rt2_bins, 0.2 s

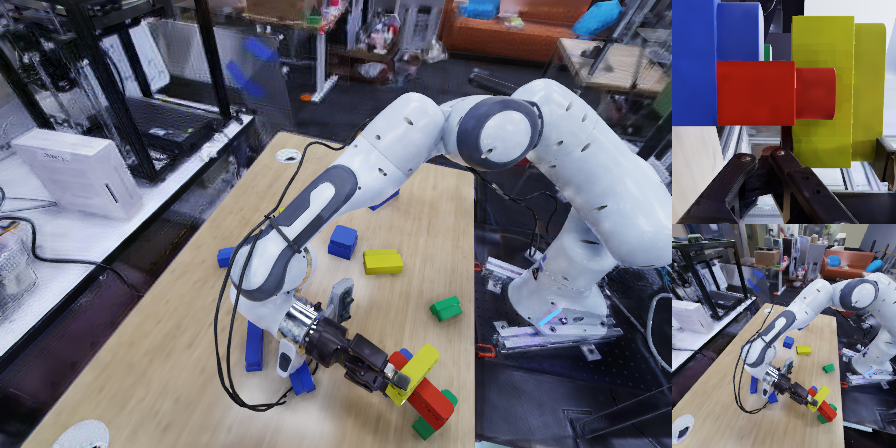R 365 322 141, -92 39 2, 2 1 100, 55. Camera 467 513 693, 7 -69 -72, -98 -16 5

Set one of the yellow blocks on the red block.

0 128 128 128 128 128 128 36
